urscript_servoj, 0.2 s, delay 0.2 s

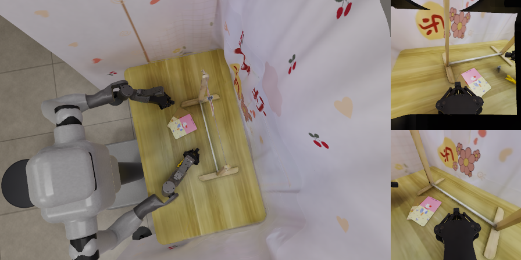R joints -3 10 -29 -95 -2 20 15, 443 41 114, 68 62 -40, 69 -72 4, 0. L joints 38 21 -17 -115 -26 23 -19, 366 309 110, 83 -24 -50, -20 -97 13, 0. Camera 419 -20 1446, 3 12 -99, 98 -19 0
servoj([-0.0587, 0.1668, -0.4985, -1.6605, -0.0292, 0.3556, 0.2637]) # right
rq_move(255) # right
servoj([0.6671, 0.3752, -0.3048, -2.0145, -0.4498, 0.4061, -0.3386]) # left
rq_move(255) # left

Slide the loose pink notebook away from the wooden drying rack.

servoj([-0.0006, 0.1598, -0.5616, -1.5941, -0.0141, 0.3702, 0.2507]) # right
servoj([0.6291, 0.3350, -0.2369, -1.9916, -0.3969, 0.3976, -0.2639]) # left
